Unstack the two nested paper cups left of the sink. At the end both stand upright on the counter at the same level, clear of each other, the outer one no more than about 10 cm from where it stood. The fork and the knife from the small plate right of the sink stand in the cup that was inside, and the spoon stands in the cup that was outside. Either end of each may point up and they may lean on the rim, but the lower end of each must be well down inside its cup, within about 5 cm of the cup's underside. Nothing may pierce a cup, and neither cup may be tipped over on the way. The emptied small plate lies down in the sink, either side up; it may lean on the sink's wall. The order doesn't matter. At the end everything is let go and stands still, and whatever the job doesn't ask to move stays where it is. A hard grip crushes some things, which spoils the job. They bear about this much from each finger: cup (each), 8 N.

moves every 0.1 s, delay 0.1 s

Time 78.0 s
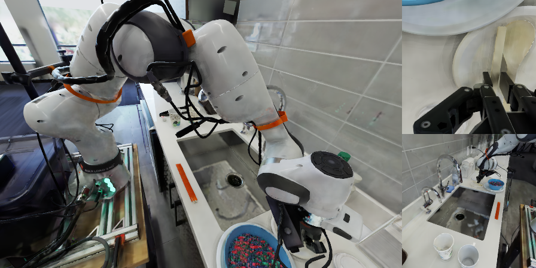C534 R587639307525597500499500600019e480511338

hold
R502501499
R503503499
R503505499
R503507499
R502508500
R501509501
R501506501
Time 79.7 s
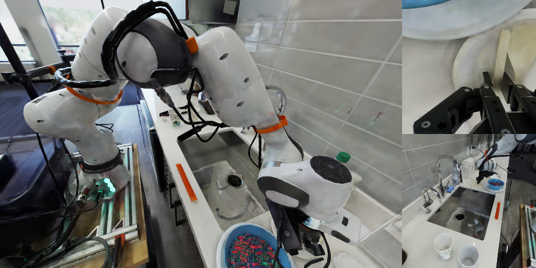C534 R588642307525597500499500600019e481513338

hold
hold
hold
hold
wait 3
R500500501500500500481
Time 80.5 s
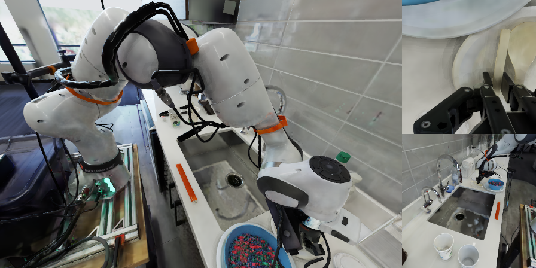C534 R588642307525597500499500600019e481514338

R500500501500500500481
R499500500500500500484
R499500500500500500489
R499500500500500500489
R499500500500500500489
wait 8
R499491500
R499481501
R493467507501501501490
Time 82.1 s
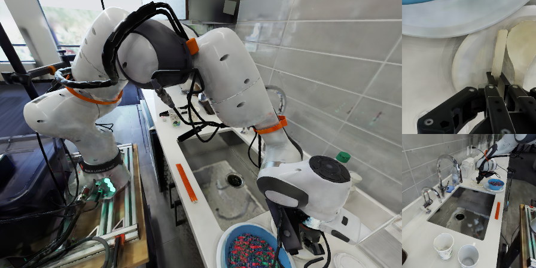C534 R588642307526597500499500600010e480512338

R487454513502502502490
R475455524504504505490
R464461533505507507490
R457468538506509509490
R462478530505508508490
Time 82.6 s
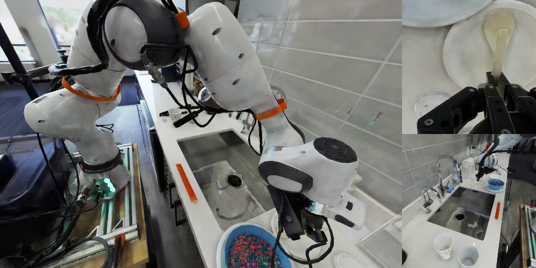C534 R585630314524597502502497600010e475505341

R461481530505508508490
R460481530505508508490
R457480533506509509490
R464481527505508507490
R463479529505508507490
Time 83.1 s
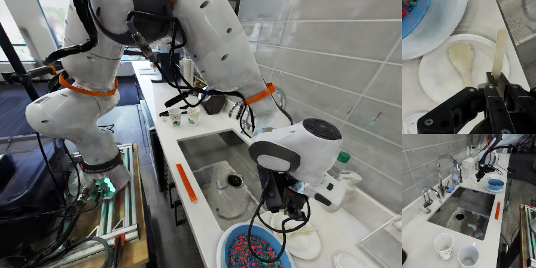C534 R575626324517598506510493599010e469497346

R462479531505509508490
R458478535506510509490
R465480529505508507490
R464479530505508507490
R462479531506509507490
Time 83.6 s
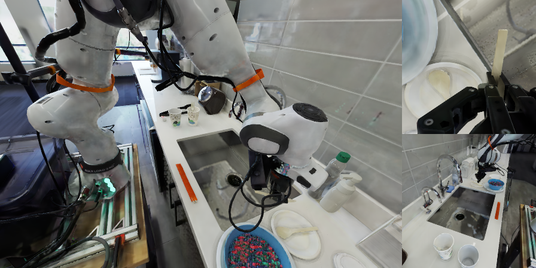C534 R566622335511599509518489598010e463490349

R459478535506510508490
R466480529505509506490
R465479531506509506490
R463479533506509507490
R460478536507510508490
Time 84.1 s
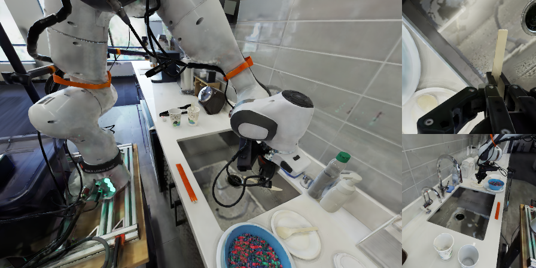C534 R556618345505599513527486595010e456485352

R467480530506508507490
R467479532506509506490
R466479535506509507490
R463478539507510508490
R469480532505508506490
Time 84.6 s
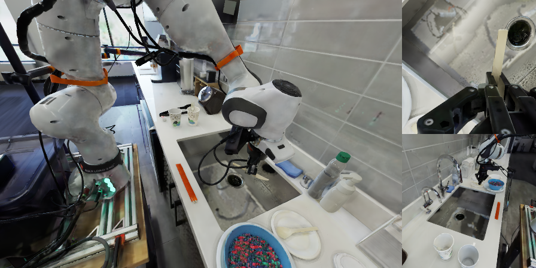C534 R546613356499598519537483591010e449481354

R469479534505509506490
R468479536506509507490
R465478541507510508490
R471481533506508506490
R471480534506509506490
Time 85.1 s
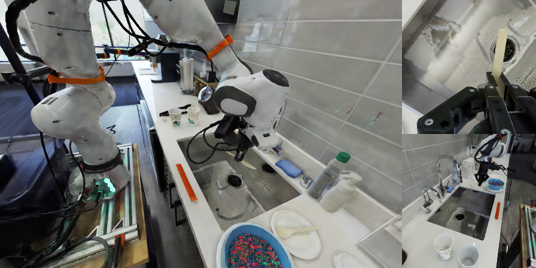C534 R538609368495597524545481587010e442478356

R470480537506509507490
R468479541506510508490
R474481534505508507490
R474481536505508507490
R473480538506509507490
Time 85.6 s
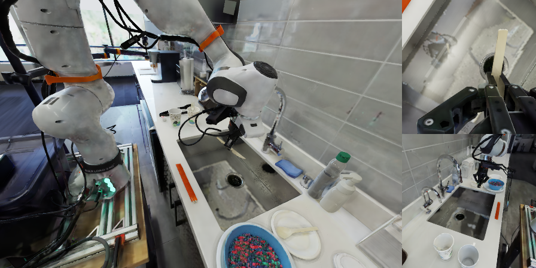C534 R530605380491595529553480582010e436476358

R471479543507510508490
R475482534505508507490
R476481536505508507490
R476481538505509507490
R474480544506510508490
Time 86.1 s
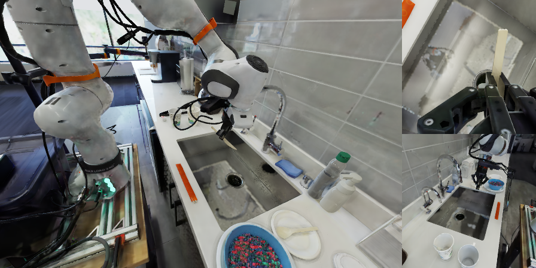C534 R524601393487593536561479576010e431474359

R478482535505508507490
R477482536505508507490
R477482538506509508490
R475481544507510508490
R478483536505508507490
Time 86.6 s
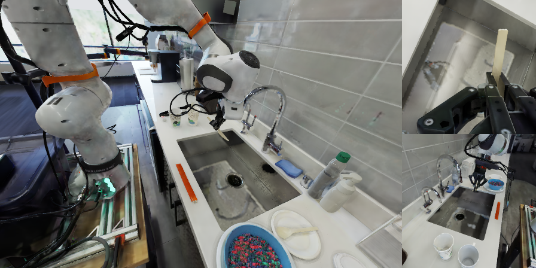C534 R518598407485589542569479569010e428474361

R478483537505508507490
R477483539505508508490
R476483544506509509490
R479485535505507507490
R479486537505508507490
